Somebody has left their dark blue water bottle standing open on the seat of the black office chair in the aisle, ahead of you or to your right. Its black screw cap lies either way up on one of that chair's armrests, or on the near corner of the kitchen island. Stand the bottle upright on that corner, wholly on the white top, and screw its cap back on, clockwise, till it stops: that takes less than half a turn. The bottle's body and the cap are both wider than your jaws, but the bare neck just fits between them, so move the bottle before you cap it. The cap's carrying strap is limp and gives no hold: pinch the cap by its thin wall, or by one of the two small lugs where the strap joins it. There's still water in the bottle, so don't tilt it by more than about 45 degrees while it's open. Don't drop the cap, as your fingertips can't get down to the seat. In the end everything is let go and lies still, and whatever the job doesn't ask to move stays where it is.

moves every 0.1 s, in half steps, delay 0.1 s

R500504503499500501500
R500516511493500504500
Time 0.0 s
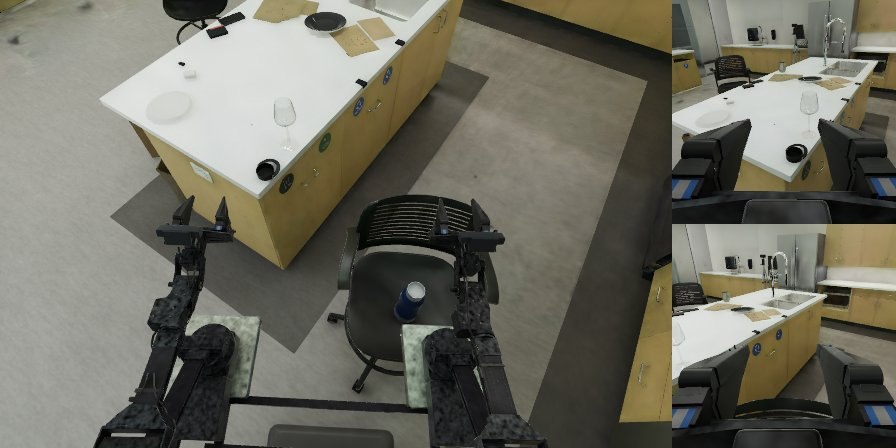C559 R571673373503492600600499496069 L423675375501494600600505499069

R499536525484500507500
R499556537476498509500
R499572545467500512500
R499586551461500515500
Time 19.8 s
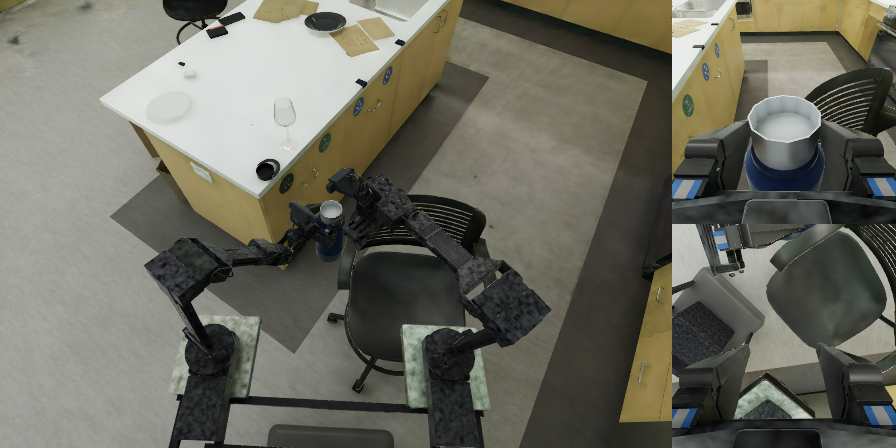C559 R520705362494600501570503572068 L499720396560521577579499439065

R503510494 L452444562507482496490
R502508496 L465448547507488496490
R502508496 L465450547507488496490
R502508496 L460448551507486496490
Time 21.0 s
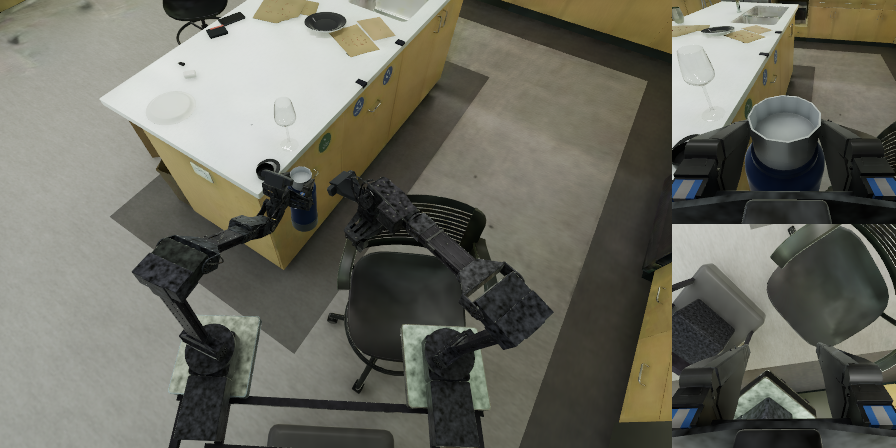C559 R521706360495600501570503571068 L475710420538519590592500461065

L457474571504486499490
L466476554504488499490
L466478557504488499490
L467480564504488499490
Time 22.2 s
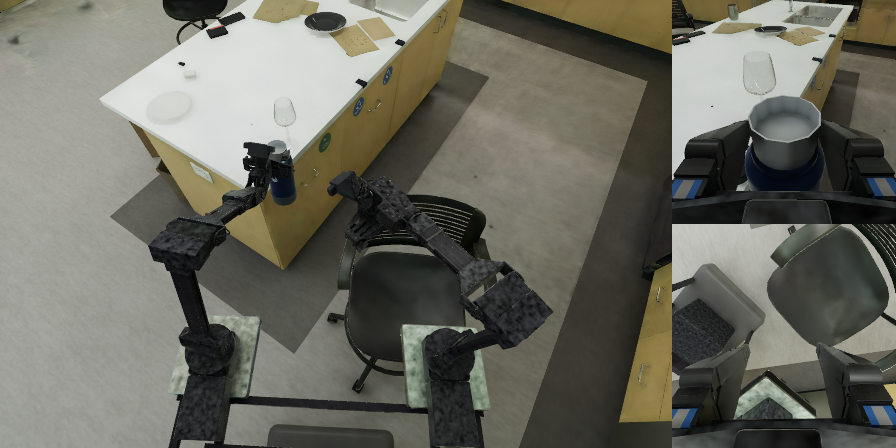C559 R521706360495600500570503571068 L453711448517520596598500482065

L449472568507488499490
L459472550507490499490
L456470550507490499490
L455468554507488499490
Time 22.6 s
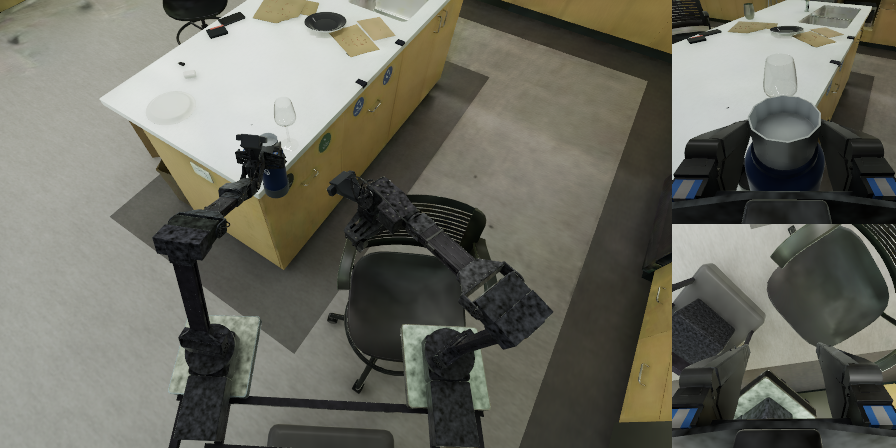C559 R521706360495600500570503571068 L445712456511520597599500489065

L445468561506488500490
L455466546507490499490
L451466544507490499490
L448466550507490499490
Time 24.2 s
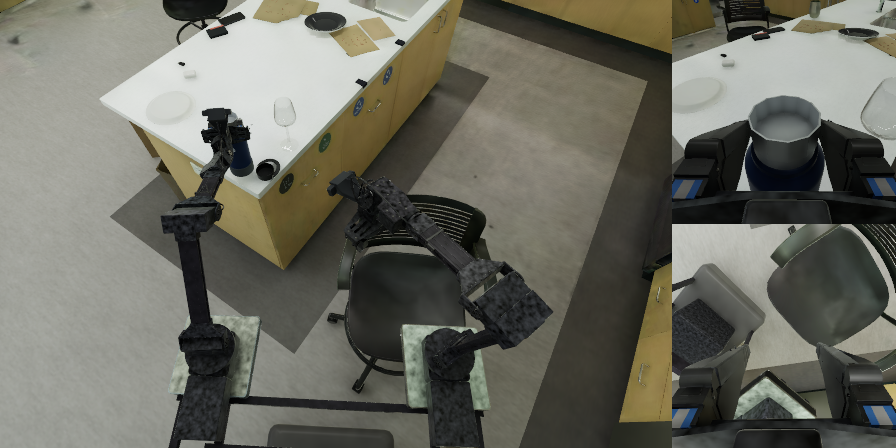C559 R521706360495600500570503571068 L407715483485521597599502515065

L468486525508494500490
L478496518510496499490
L491486511508498500490
L500480508510500502490
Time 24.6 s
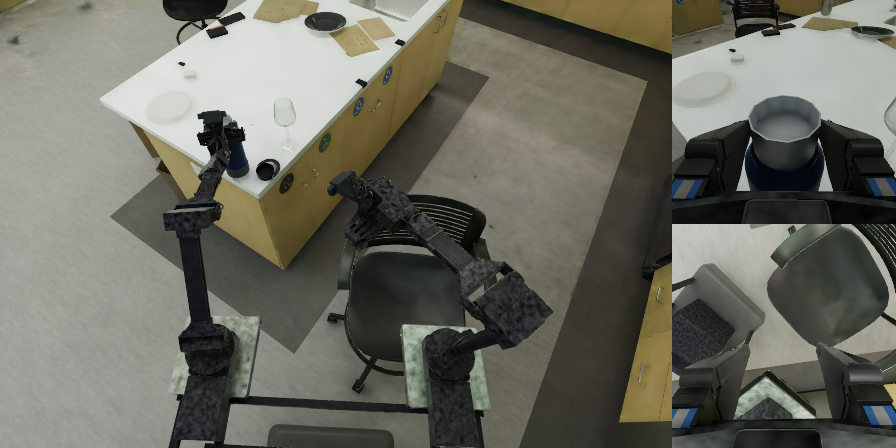C559 R521706360495600500570503571068 L401721486482522596598501518065

L503476509510500502490
L503482509510502502490
L504484507507502502490
L506490506
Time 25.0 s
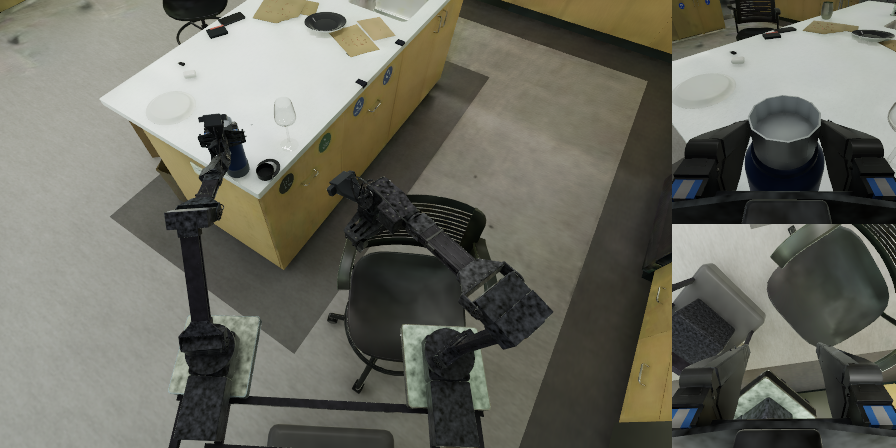C559 R521706360495600500570503571068 L401722487482519596598501519065

L504496504
L504500504
L506504503
L504510502
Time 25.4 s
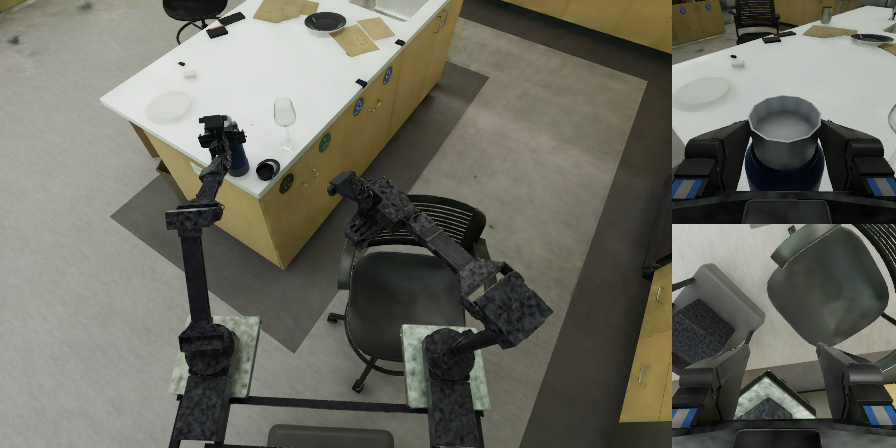C559 R521706360495600500570503571068 L401722487482517597598501519065

L504514502
L506514500
L506514500
L506514500
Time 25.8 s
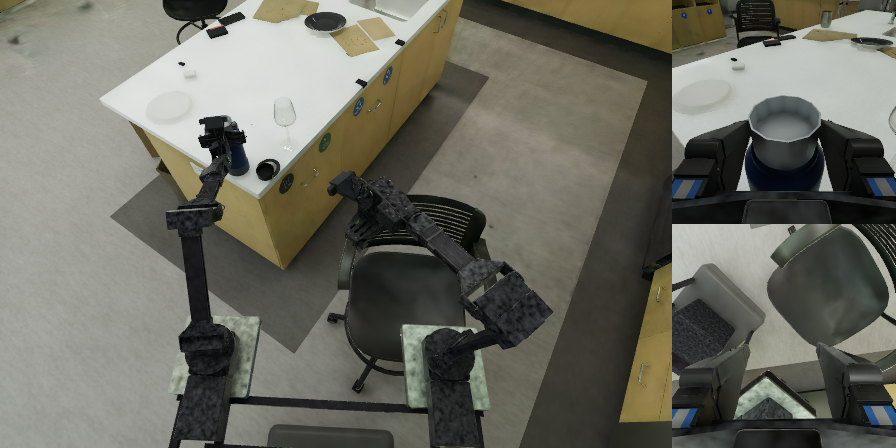C559 R521706360495600500570503571068 L401722487481515597598501519065

L506514500
L503512500
L506512500
L506512500
L506514500
L504512499
L504512499
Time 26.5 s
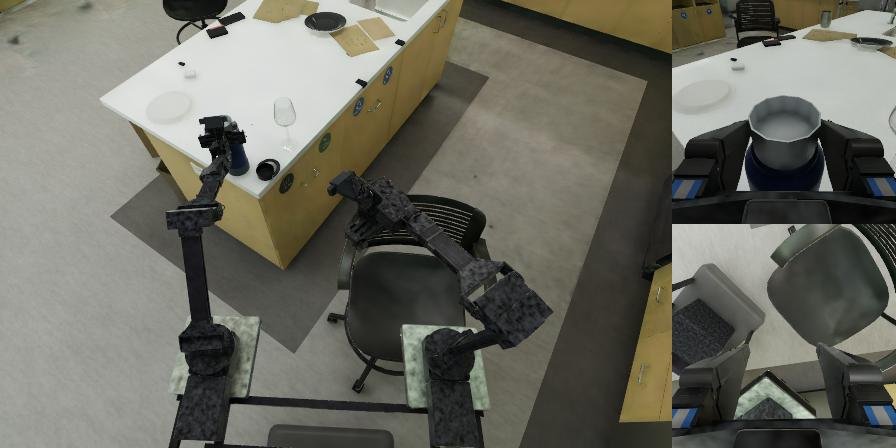C559 R521706360495600500570503571068 L401722488482515597598501518065

L504512499
L504512499
L504512499
L504512499
L504512499
L504506499
L501498499
L501498499497500500514
L501496499497500500506
L504500499497502500505
L503484500
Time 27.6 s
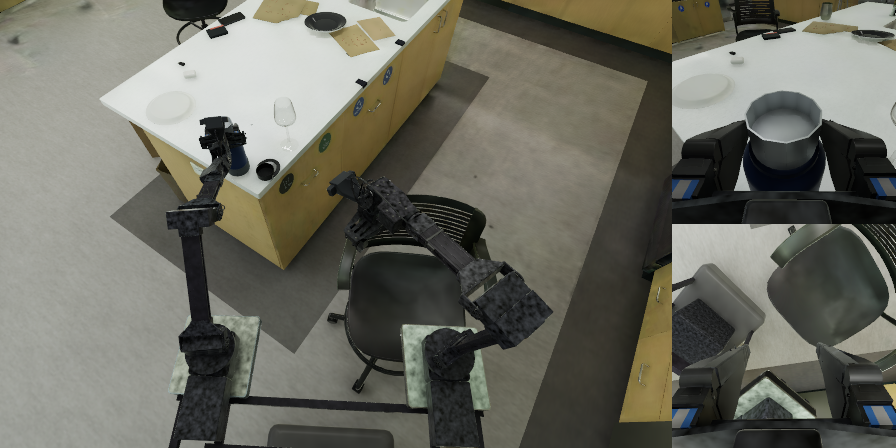C559 R521706360495600500570503571068 L401725487482518597598501518069

L503482500
L503482500
L503482500
L503480500
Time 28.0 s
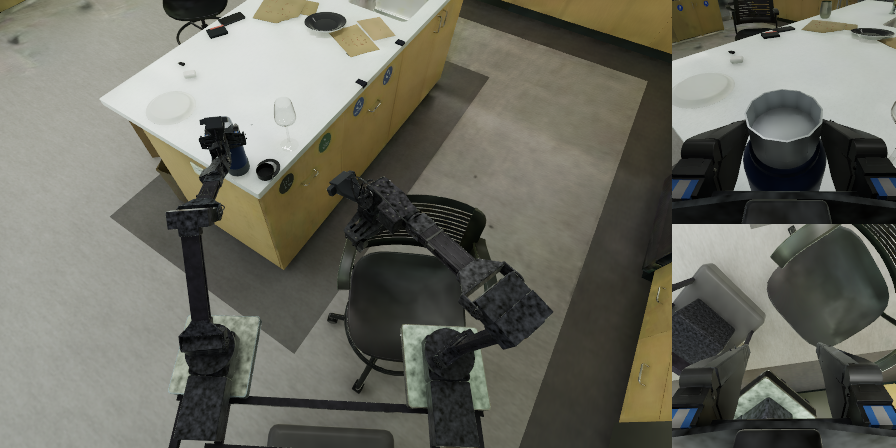C559 R521706360495600500570503571068 L401725487482518597598501518069

L501480501
L501480501
L505478485
L504476466
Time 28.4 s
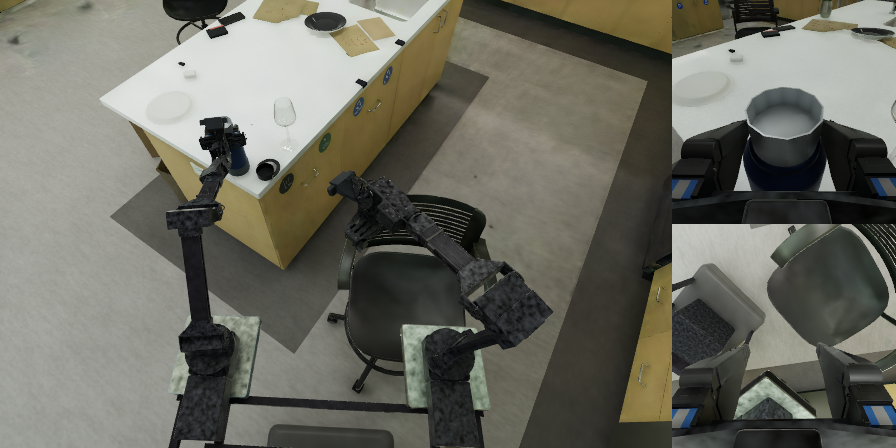C559 R521706360495600500570503571068 L401725487482519597598501518069

L507478452
L510480446
L516482435
L520484426
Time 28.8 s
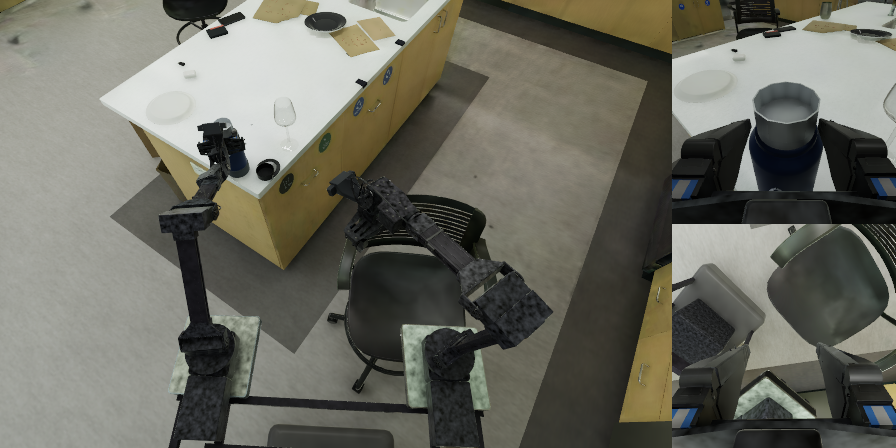C559 R521706360495600500570503571068 L401723478482518597598500518069

L518486444
L541500459497508497500
L560516462492514491500
L570522464489516491500
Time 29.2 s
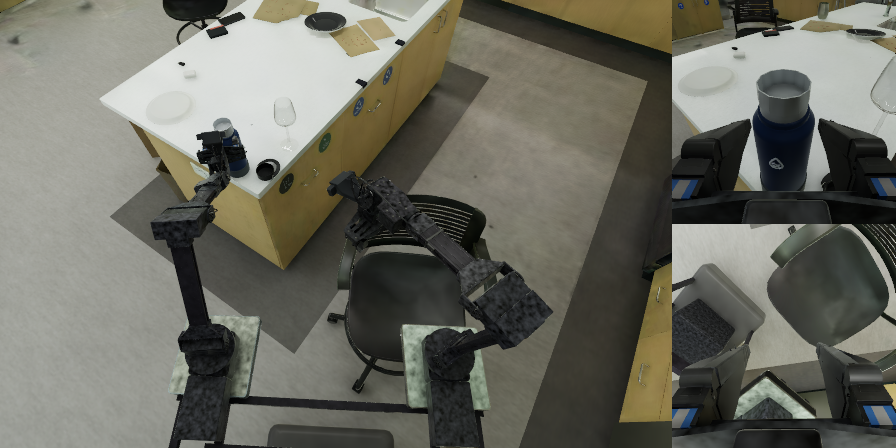C559 R521706360495600500570503571068 L405722468484519597599499517069

L577530477485520493491
L580538488482520492491
L574542493480518491495
L575548495479518492493
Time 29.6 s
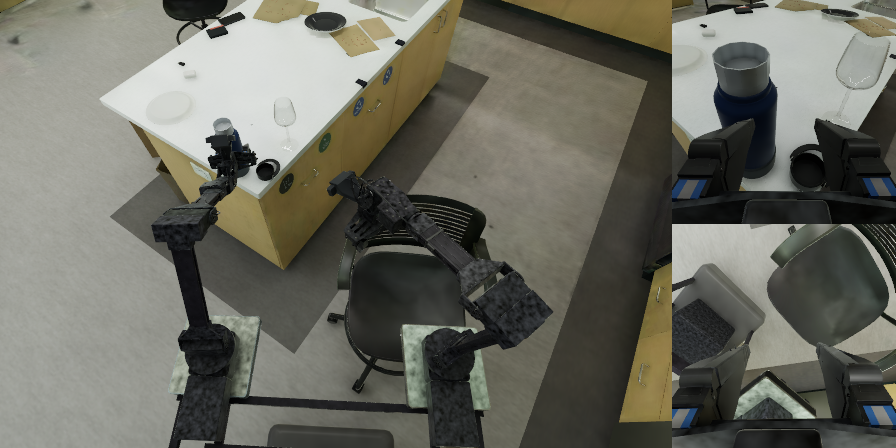C559 R521706360495600500570503571068 L417727465496528596600493507061

L574552499475516494493
L565548502477514497500
L564562500473510498493
L562572499469508499493
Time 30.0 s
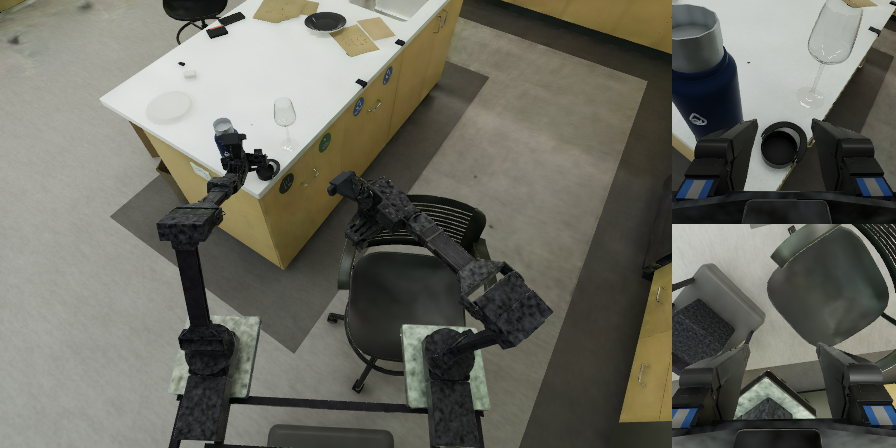C559 R521706360495600500570503571068 L428733464505541591599488500053

L547558500477506499500
L540556495477502502493
L534560495474498505493
L531558495474496505489
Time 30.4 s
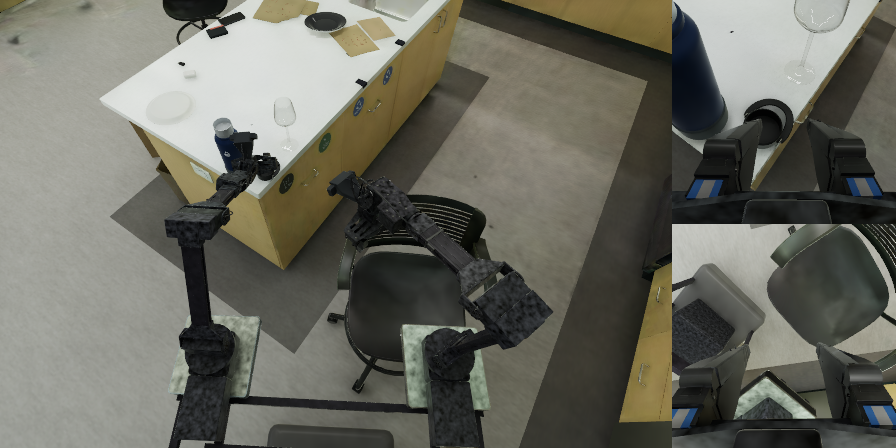C559 R521706360495600500570503571068 L436741463507554584599487500044

L526546498484494509492
L521544499485494517495
L513550505485490522491
L507554510485484522492
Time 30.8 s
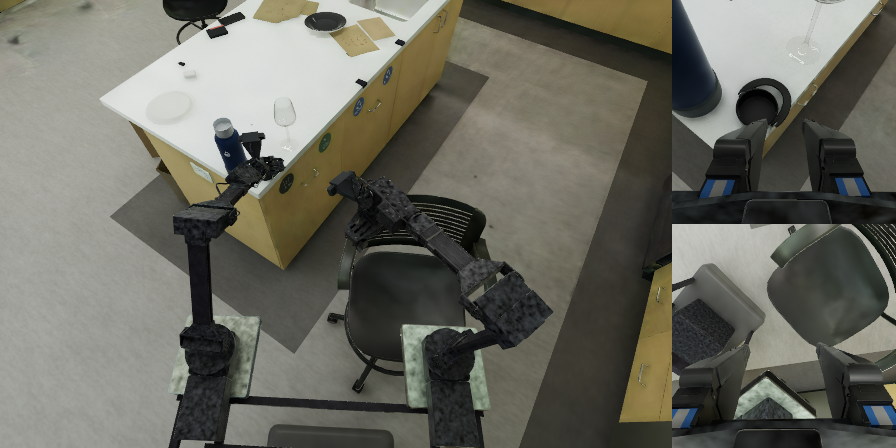C559 R521706360495600500570503571068 L439747462501563577599489508033

L504558521491486517500
L501562527495492513500
L498558527497494508500
L500542517497498506500
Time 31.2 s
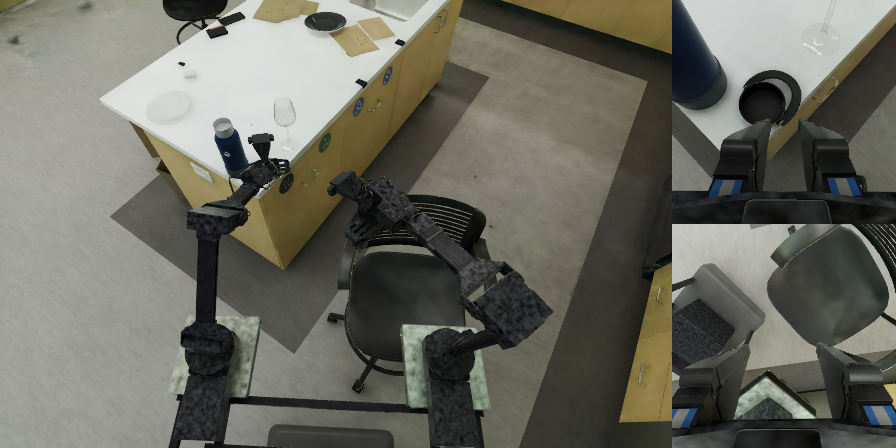C559 R521706360495600500570503571068 L439755465489566574599498516027

L503538511
L504534513
L503538511
L501534510
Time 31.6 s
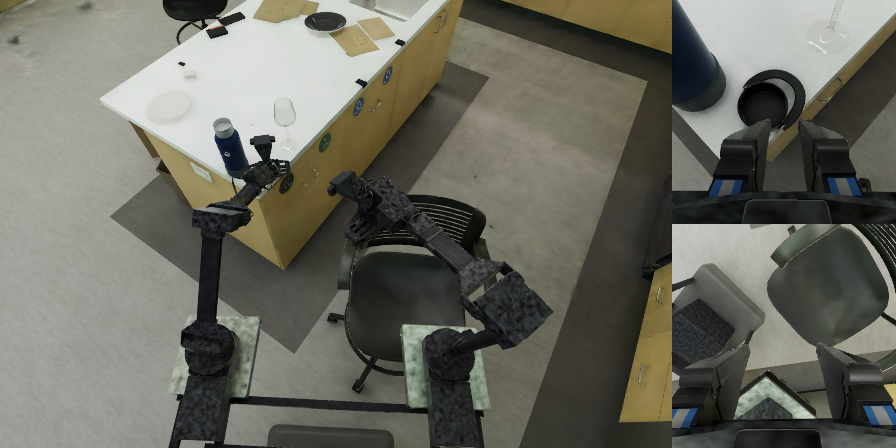C559 R521706360495600500570503571068 L438759467487567574598499518027

L501532510
L498530510
L498528510
L498528510
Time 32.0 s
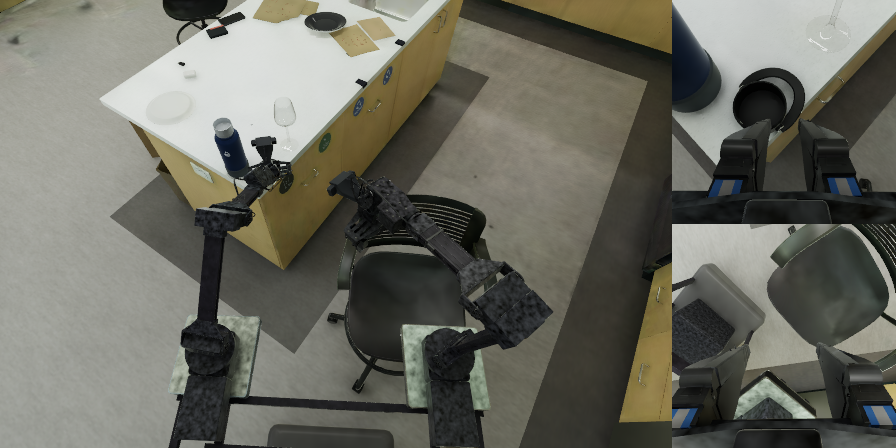C559 R521706360495600500570503571068 L439762468488567573598499517027

L501522507
L498518504
L499518501
L499514501
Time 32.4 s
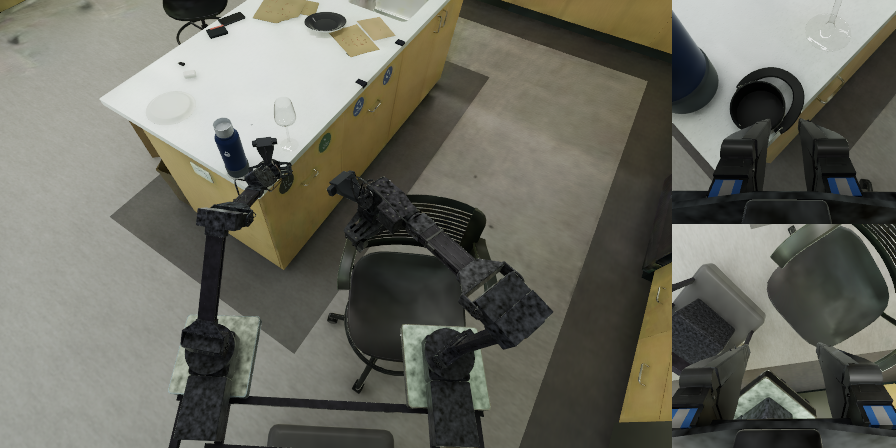C559 R521706360495600500570503571068 L439763469488567574599499517027

L499516501
L499516501
L499512501
L499506501
hold
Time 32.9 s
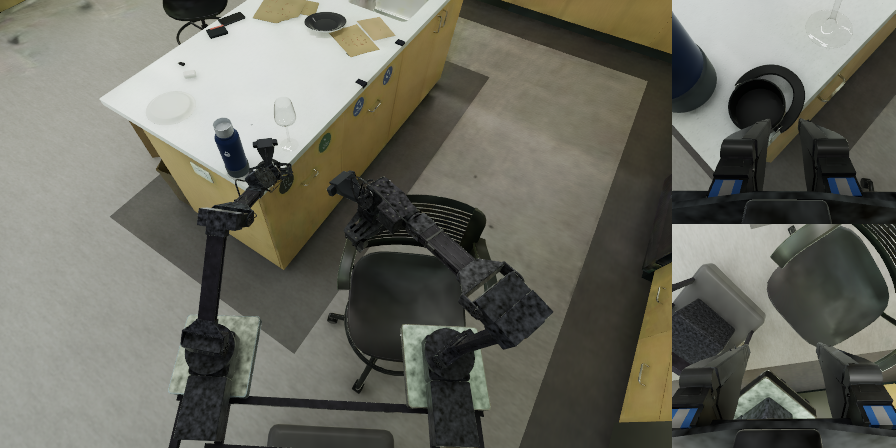C559 R521706360495600500570503571068 L439765469488567573599500517027

hold
hold
hold
L496506510
L492508521501498501500
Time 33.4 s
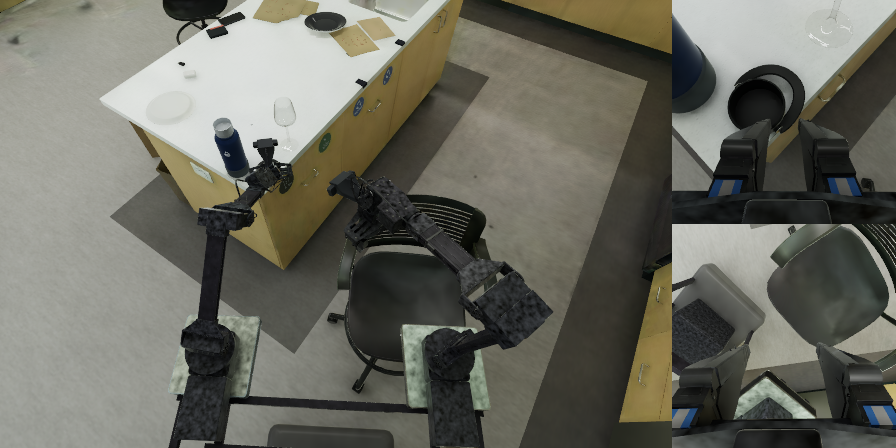C559 R521706360495600500570503571068 L439765469488567573599500516027

L491512528
L489512529
L489514529
L491514528
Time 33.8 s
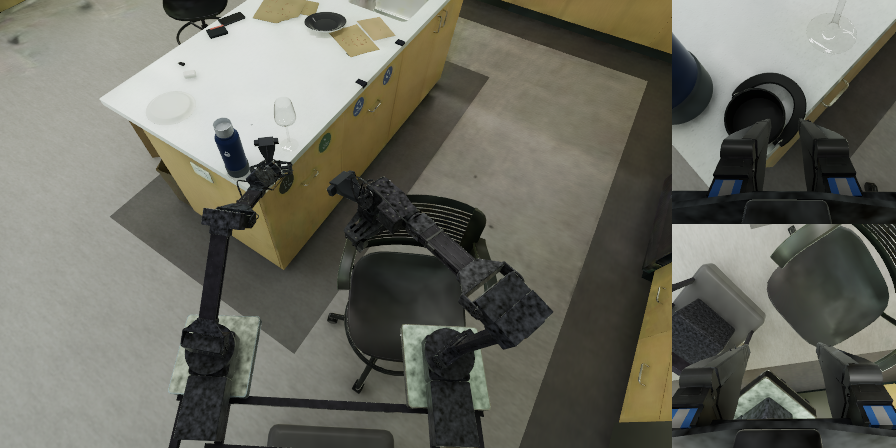C559 R521706360495600500570503571068 L438768474487567574599501517027

L492514524
L492514518
L496514510
L496516507
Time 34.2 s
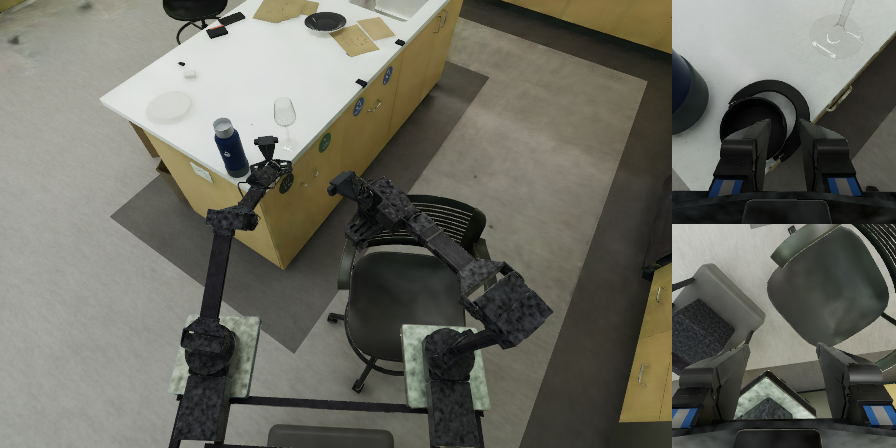C559 R521706360495600500570503571068 L437771478487567573599501517027

L497516506499500499495
L497516506499500499495
L497508503
L496500501
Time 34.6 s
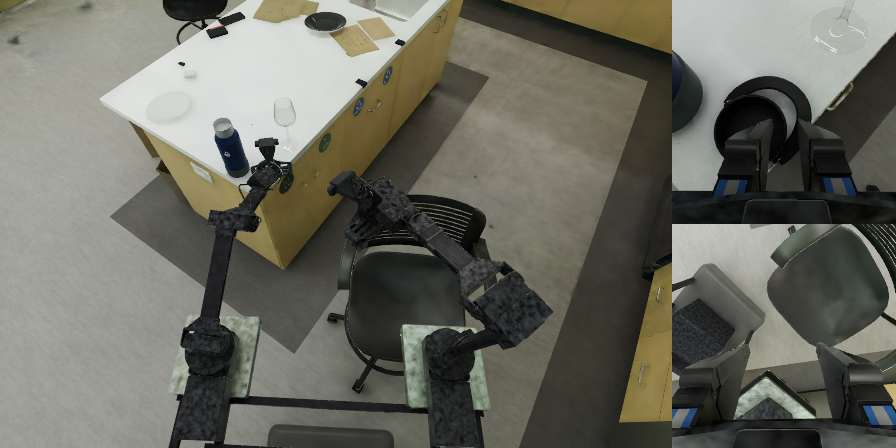C559 R521706360495600500570503571068 L437774478487567573599501517023

L497496503
L497496503
L497496503503500500478
L499496501503500500478
